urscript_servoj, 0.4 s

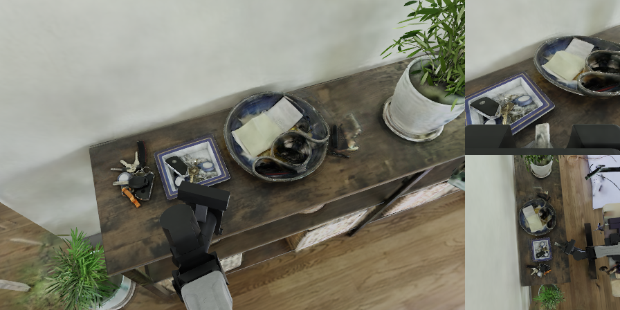R joints 6 98 42 28 33 20, 430 -38 60, 79 -47 -39, -53 -85 -6, 16. Camera 152 3 757, 47 -16 -87, -32 -95 0
servoj([0.0987, 1.7066, 0.7368, 0.4917, 0.5765, 0.3414])
rq_move(200)

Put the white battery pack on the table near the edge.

servoj([0.1132, 1.7588, 0.7421, 0.4827, 0.6407, 0.3717])
rq_move(255)
